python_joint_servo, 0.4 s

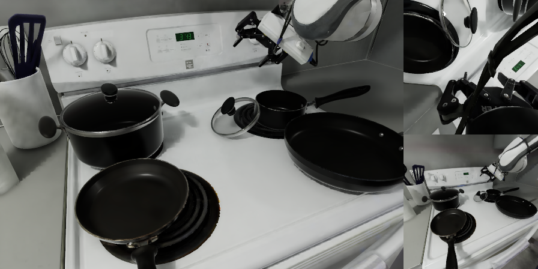R joints -4 20 13 -110 9 175 40, 781 101 185, 69 16 -70, 45 67 59, 89. Camera 201 574 390, 74 -41 -54, -49 -87 -2
arm.servo_j([-0.077, 0.349, 0.231, -1.913, 0.160, 3.059, 0.696])
arm.gripper.move(0.089)

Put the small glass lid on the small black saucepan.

arm.servo_j([0.008, 0.348, 0.196, -1.790, -0.112, 2.711, 0.489])
arm.gripper.move(0.088)
